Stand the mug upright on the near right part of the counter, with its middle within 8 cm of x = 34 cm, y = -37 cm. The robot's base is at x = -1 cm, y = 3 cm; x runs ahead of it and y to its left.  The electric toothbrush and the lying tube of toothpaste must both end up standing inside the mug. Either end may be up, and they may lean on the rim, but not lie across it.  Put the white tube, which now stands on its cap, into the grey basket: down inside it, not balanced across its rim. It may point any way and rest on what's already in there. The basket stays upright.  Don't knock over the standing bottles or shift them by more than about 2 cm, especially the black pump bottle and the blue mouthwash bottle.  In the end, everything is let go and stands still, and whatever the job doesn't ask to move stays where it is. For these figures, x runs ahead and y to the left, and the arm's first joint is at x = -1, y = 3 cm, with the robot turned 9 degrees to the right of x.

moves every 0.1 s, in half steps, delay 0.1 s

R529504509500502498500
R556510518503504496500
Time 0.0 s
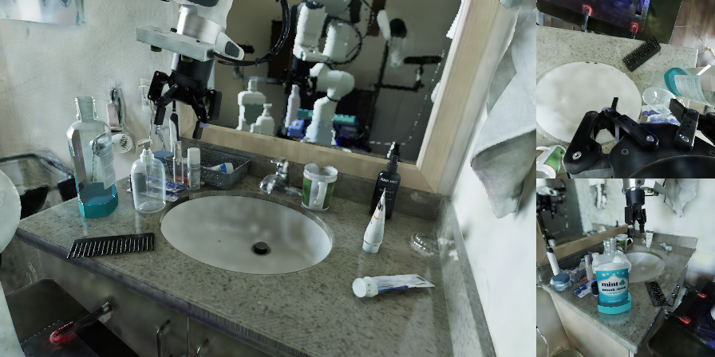C523 R455547405478597486407484534088e424450308

R583514527503506496500
R600516532503506494493
R608516535503506494493
R607516537501504494495
R607516537501504494500
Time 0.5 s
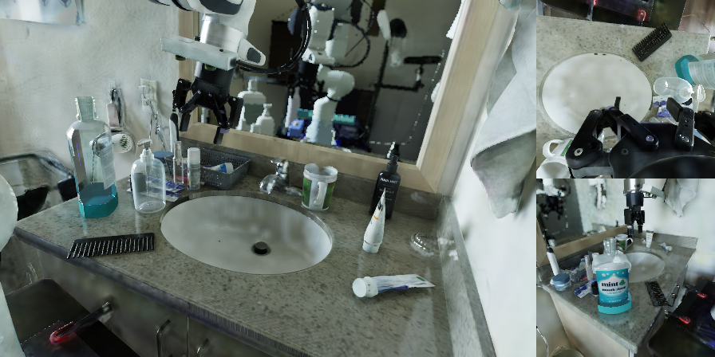C523 R470550409480598491409485538080e428451313

R607516539501504494500
R605514539501504494500
R607514537501504492492
R607514537501504492492
R607516537501504492495
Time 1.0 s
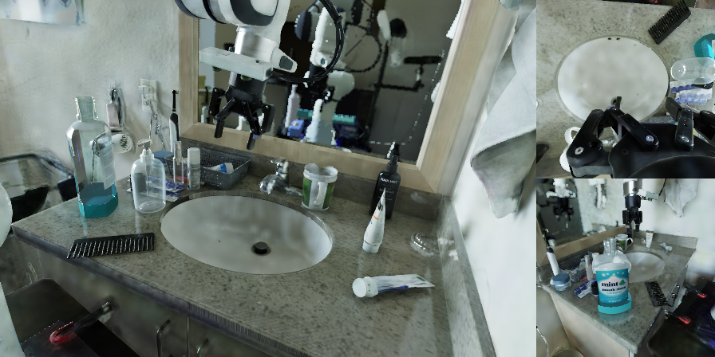C523 R487553415483598494410487542072e435453322

R607516537501504494500
R607516537501504494500
R607516537501504494500
R609516537501504494492
R609518539501504494492
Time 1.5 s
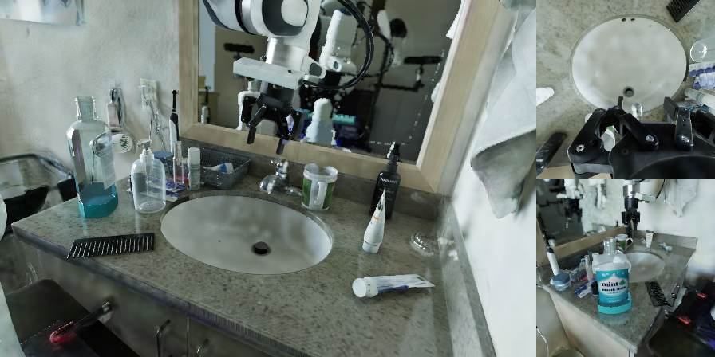C523 R503556419486599496412489546071e441456330

R607518539503504494495
R607518541503504494500
R607518541503504494500
R607518541503504494500
R606518543505504497492
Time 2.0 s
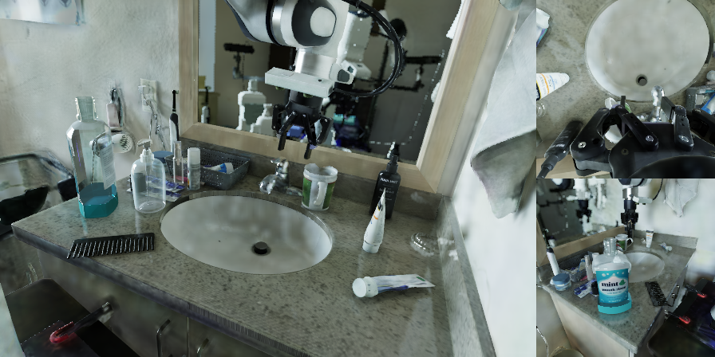C523 R522559425490600499414492550065e450463339

R606518543505504497492
R600518542505504497495
R575514535
R564512531502502500500
R554510528502502500500
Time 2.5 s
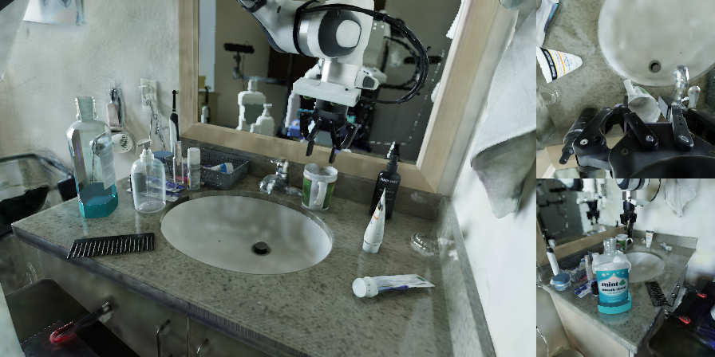C523 R538562430494600501415494553056e458471346

R549506523
R544506518
R536504514502500502500
R530504513
R525504510
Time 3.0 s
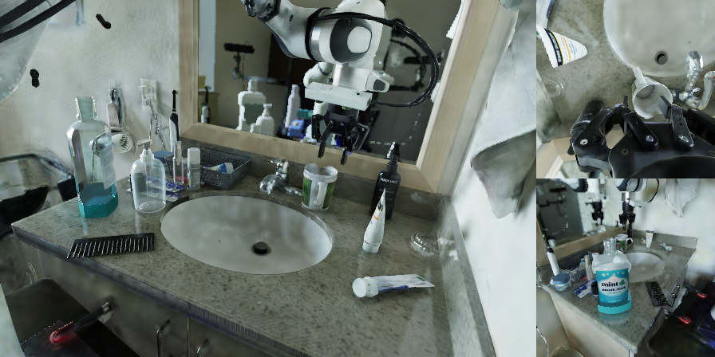C523 R545563433496600503416495554056e462475349

R523504510
R523504508499500504500
R523504508
R517502505
R510502504
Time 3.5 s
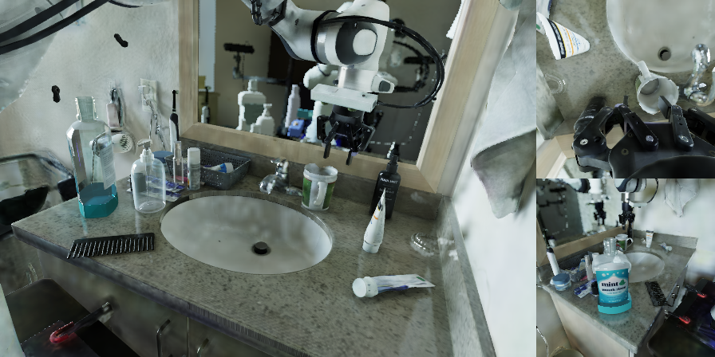C523 R549564435497600503416496555056e464478351

R506502503
hold
hold
hold
hold
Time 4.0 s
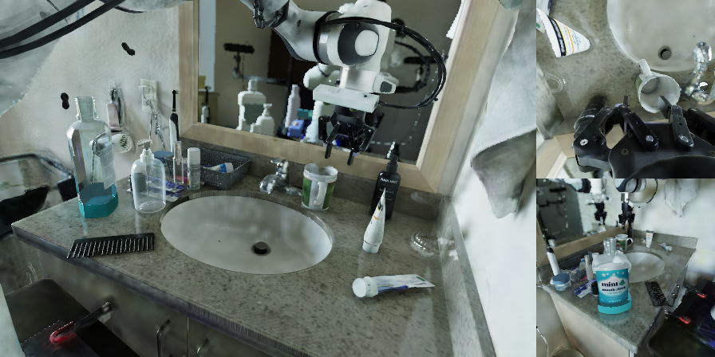C523 R549564435496600503416495555056e465479352

hold
hold
hold
hold
hold
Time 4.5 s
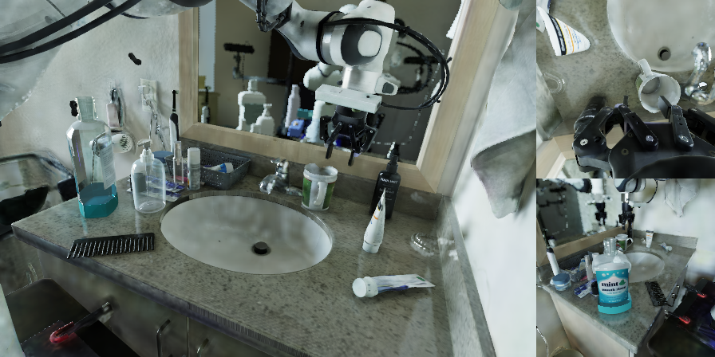C523 R550564435495600503416494554056e466481352

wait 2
R500520502
R501542506
R503558509
R504566511
R504562511
R503554509
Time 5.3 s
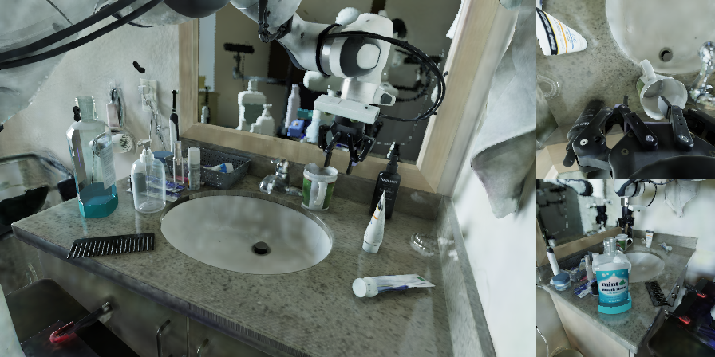C523 R550571436493600501416494554056e467483354

R501542506
R499532506
R497524506
R497518504
R497512504504500499460
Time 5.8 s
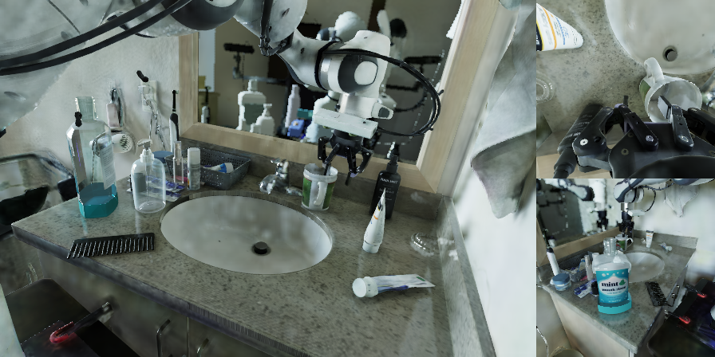C523 R551578436494600501416494554056e468486355

R495508503504500499460
R497506504504500499460
R497506504504500499460
R498506502505500497469
R498504502502500498479
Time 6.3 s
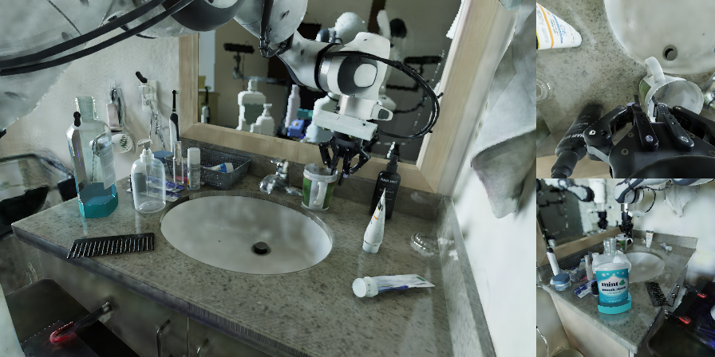C523 R551579437494600502416494554012e468486355

R494502499502500498489
R494500497500500500495
R494500497500500500495
R496500497500500500495
R496500497
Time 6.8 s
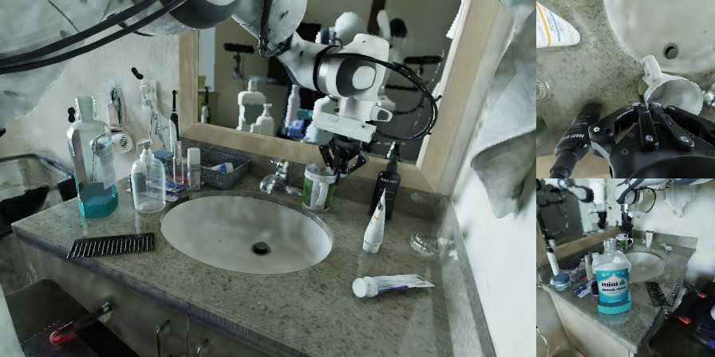C523 R551579437494600504416493554006e468485355

R496500497
R496500497
hold
R500460498
R500420498
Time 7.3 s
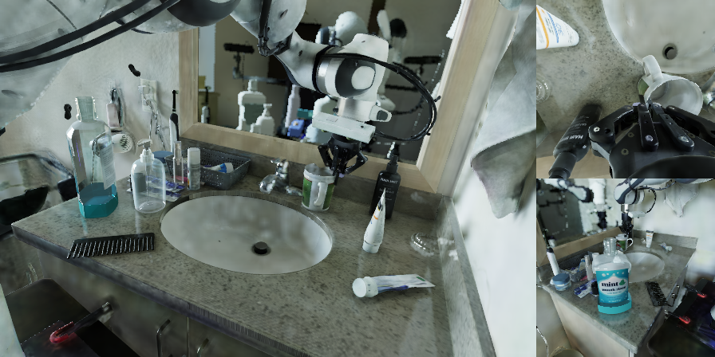C523 R550579437494600504416493554006e467484354

R502420498
R502428498
R506450499
R506470499
R508480499
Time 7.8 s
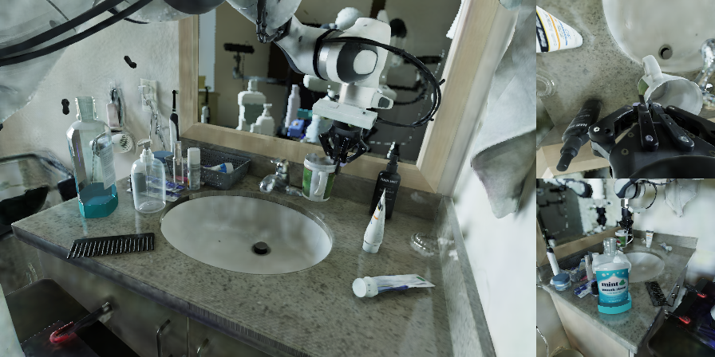C523 R549572437494600504416493554006e466482353

R508480499
R510482502
R510484502
R508492503
R506500503
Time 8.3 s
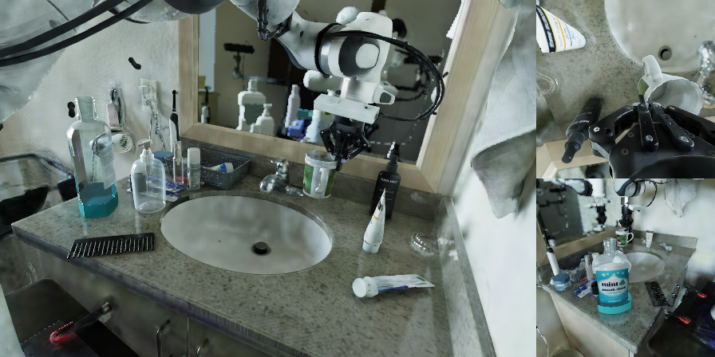C523 R550569436494600503416493553006e467482353

R504506503
R504508503
R502506500
hold
hold
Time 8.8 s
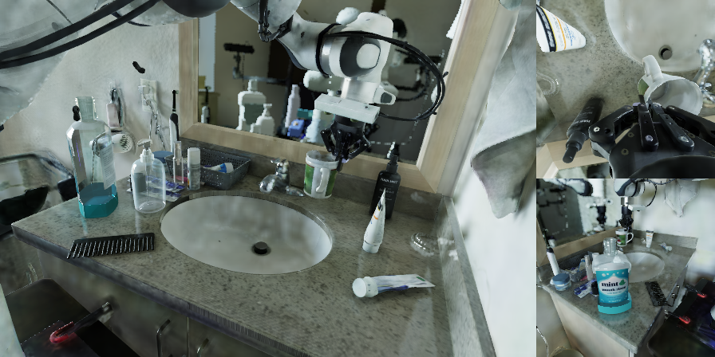C523 R550570436494600503416493554006e467483353

hold
R493498472500510500495
R482498442500520500495
R472498416500528500495
R467496423502524500495
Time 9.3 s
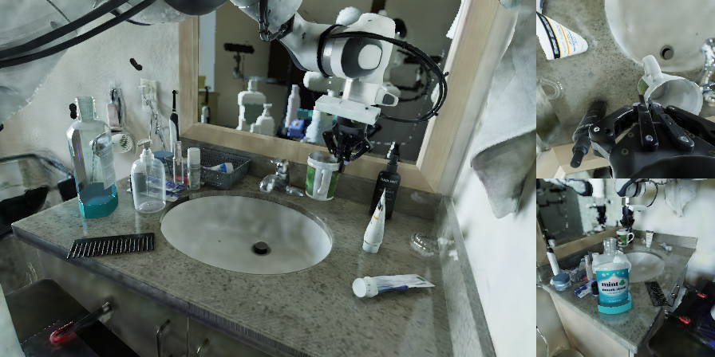C523 R551570432494600502421494561006e466480351

R454492415502526500495
R447490409504528499495
R442492401504532499495
R446494415504524499495
R444494413504526499495
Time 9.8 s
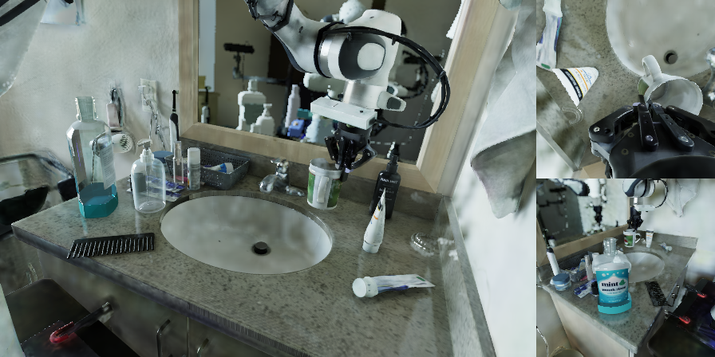C523 R549570419495600502431495573006e461472345

R443496409504528499495
R442496401504532499495
R447496418504526499495
R448494416505526497495
R446494413503528496495
